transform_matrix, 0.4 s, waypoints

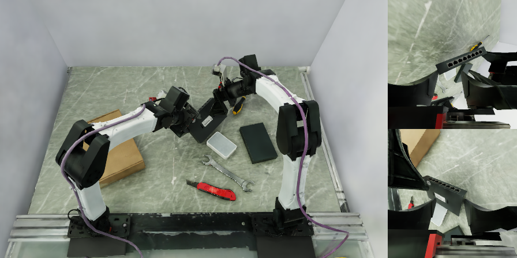R 422 -90 127, 12 81 -57, 91 -32 -26, 77. L 351 -3 115, 53 -30 -79, 52 -62 59, 64. Camera -189 2 958, 52 -1 -85, -1 -100 1
right matrix: 0.395 0.911 0.116 0.422 0.492 -0.317 0.811 -0.090 0.776 -0.264 -0.573 0.127; gripper: 0.077
left matrix: 0.668 0.521 0.531 0.351 0.724 -0.620 -0.303 -0.003 0.171 0.586 -0.792 0.115; gripper: 0.064

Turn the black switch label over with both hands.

right matrix: 0.246 0.955 0.166 0.411 0.294 -0.237 0.926 -0.095 0.924 -0.179 -0.339 0.115; gripper: 0.075
left matrix: 0.598 0.406 0.691 0.347 0.684 -0.708 -0.176 -0.015 0.418 0.578 -0.701 0.134; gripper: 0.063
